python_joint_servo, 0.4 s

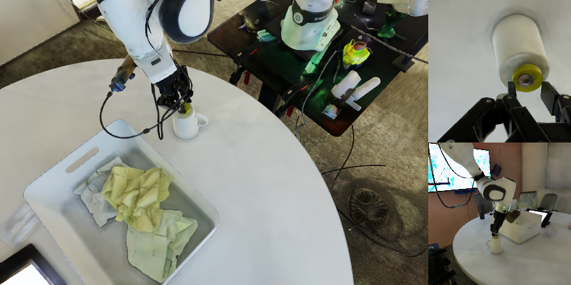R joints -38 23 32 -124 4 133 -130, 512 -15 132, -15 28 -95, -88 -47 0, 37. Camera 745 374 773, -30 -34 -89, -75 67 0
arm.servo_j([-0.670, 0.405, 0.550, -2.172, 0.075, 2.327, -2.271])
arm.gripper.move(0.037)

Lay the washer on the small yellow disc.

arm.servo_j([-0.691, 0.343, 0.568, -2.169, 0.104, 2.269, -2.285])
arm.gripper.move(0.047)
